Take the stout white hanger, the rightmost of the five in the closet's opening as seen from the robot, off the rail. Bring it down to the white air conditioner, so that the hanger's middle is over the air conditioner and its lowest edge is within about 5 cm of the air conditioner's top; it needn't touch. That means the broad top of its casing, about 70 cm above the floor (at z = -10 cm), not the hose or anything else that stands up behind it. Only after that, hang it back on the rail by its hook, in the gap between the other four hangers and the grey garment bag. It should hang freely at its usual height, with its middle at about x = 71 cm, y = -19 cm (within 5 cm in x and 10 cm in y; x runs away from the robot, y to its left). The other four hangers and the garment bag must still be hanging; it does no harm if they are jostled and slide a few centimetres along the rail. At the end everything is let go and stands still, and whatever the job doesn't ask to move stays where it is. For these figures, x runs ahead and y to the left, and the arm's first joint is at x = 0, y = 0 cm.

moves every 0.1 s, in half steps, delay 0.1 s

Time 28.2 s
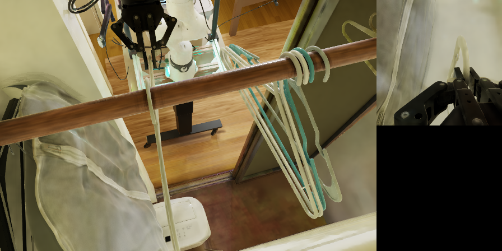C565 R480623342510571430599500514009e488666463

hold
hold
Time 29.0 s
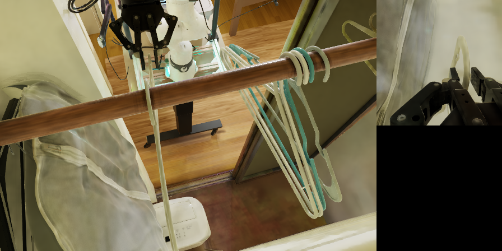C565 R480622342510571430599500514030e488666463

R496500526500500500540
R495500542500500500540
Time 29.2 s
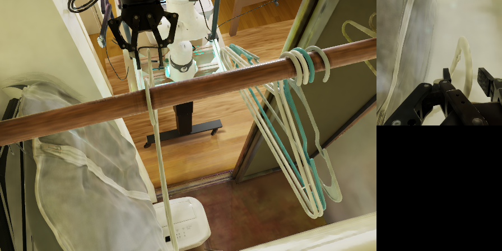C565 R480622342510571430599500513048e488666463

R492504566502500500535
R491508586502500500526
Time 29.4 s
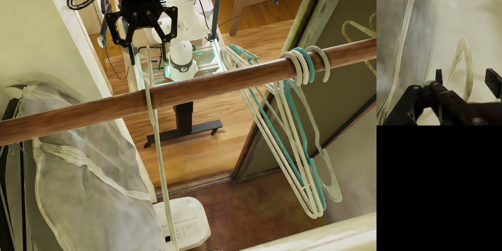C565 R478621345509571430599500513067e488665466

R496512595502498500516
R501516600502496500507
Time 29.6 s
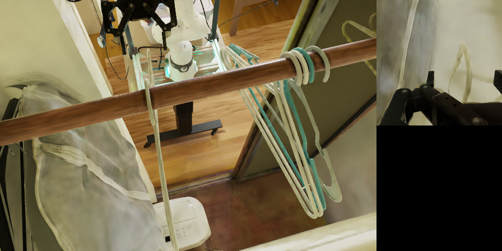C565 R477620351509571430599500512084e487664471

R504518585
R507522571
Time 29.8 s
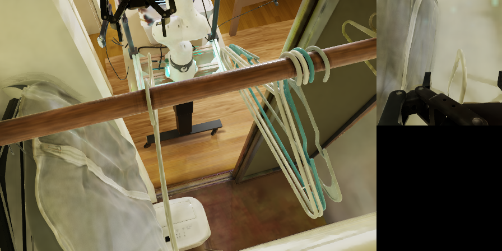C565 R476619358510571430599499512084e487664478

R510524547
R510524531
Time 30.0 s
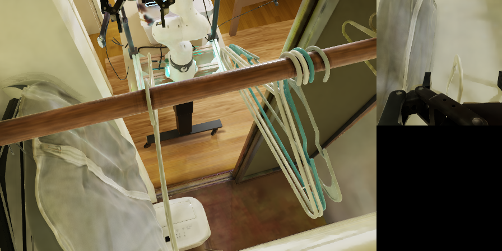C565 R476620362510571430599498513084e486663482

R511522515
R511520506
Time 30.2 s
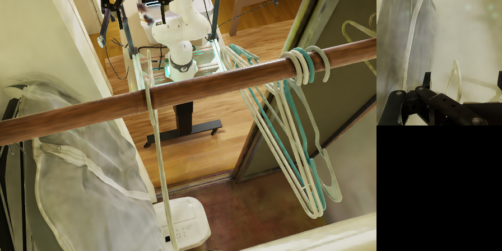C565 R476620364511571431599498513084e486663485

R510516502
R508514500
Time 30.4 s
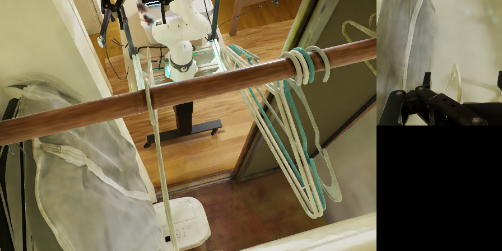C565 R476621364511572431599498514084e486663485

R508510500
R508508502
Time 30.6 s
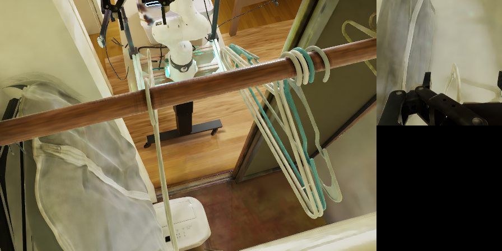C565 R476621364511572431599498514084e486663486

R508510502
R506512501
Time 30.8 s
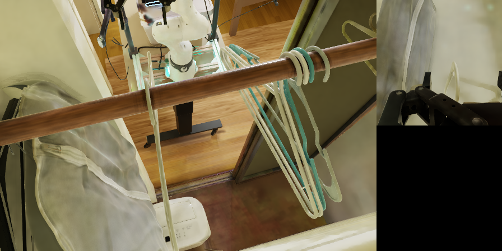C565 R477621364510571430599500514084e486663487

R502512498
R498508498
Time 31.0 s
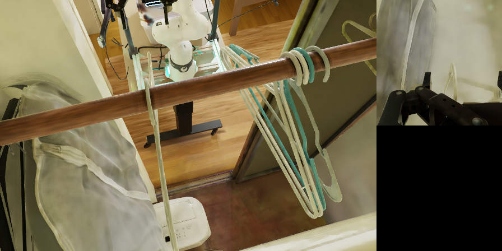C565 R477622365510571430599500514084e486663488

R498504498
hold
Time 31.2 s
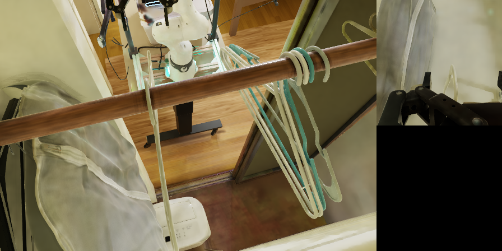C565 R477623365510571431599500514084e486663489

hold
R498496498
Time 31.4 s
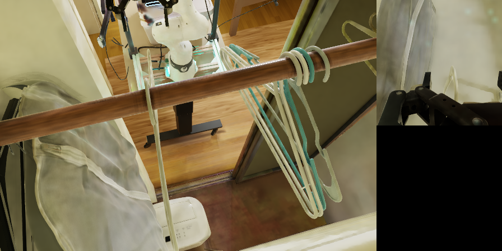C565 R477623365510571431599500514084e486663489

R498496498
R498496498
R498496498
R498496498
R498496498
R498496498
R498496498
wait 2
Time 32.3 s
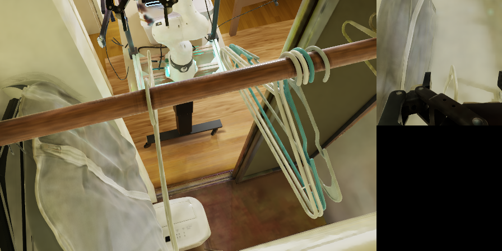C565 R477622365510571431599500514084e486663489

hold
hold
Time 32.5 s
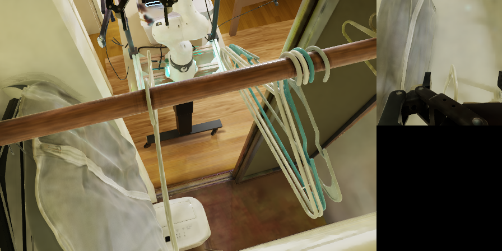C565 R477622365510571430599500514084e486663489

hold
hold
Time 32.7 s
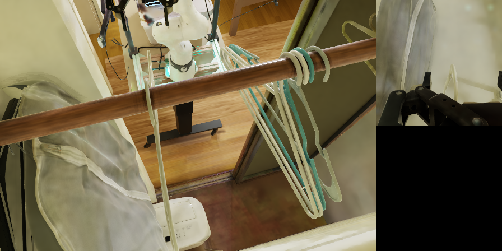C565 R477622364510571430599500514084e486663488

hold
R497502503
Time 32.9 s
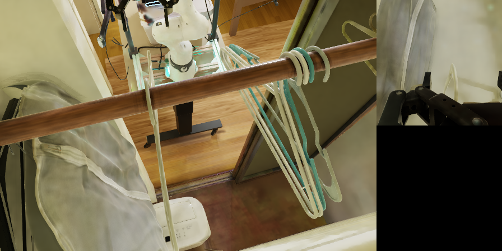C565 R477622364510571430599500514084e486663488

R499502504
R499502504
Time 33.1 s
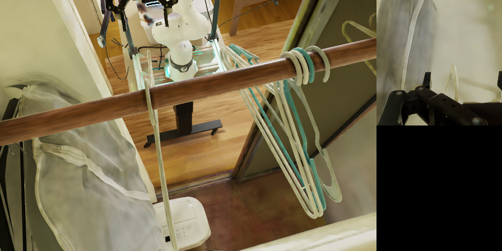C565 R477622364510571430599500514084e486663488

R501502504
R501502504
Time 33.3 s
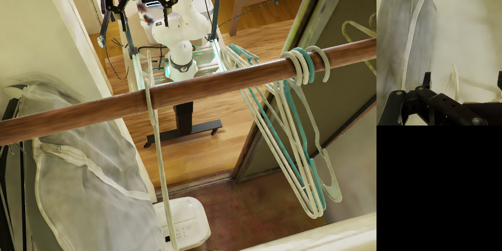C565 R477622364510571430599500514084e486663488

R501502504
R501502504
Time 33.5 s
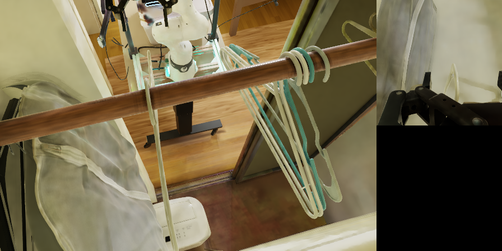C565 R477622364510571430599500514084e486663488

R501502504
R501502504
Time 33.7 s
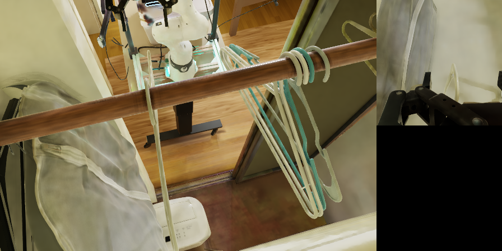C565 R477622364510571430599500514084e486663488

hold
hold
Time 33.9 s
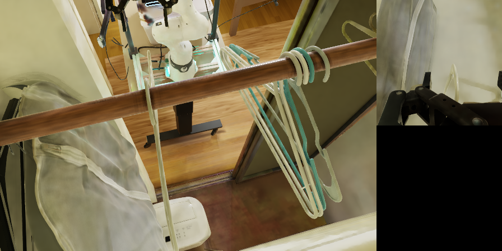C565 R477622364510571431599500514084e486663488

hold
hold
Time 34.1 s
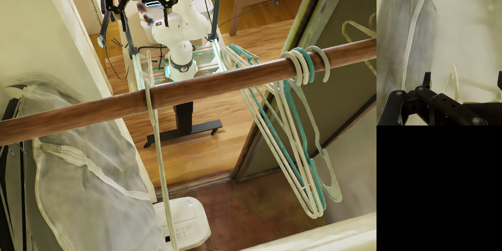C565 R477622364510571431599500514084e486663488

done
